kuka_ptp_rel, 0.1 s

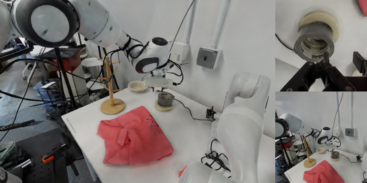R joints 10 46 0 -85 24 147 -57, 774 172 139, 26 27 -93, -76 65 -3, 47. Camera 292 -408 598, 43 73 -53, 86 -50 0

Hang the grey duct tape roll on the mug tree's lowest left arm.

PTP_REL {A1 0.01, A2 0.43, A3 -0.05, A4 0.52, A5 -0.06, A6 -0.04, A7 0.03}
GRIP(47.8)
